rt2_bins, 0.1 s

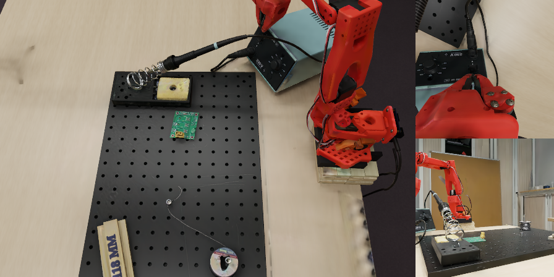R 132 -216 103, 7 -12 -99, 51 -85 14, 0. Camera 192 279 573, 4 -45 -89, -100 -6 -2

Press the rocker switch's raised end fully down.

0 129 128 126 129 128 129 255
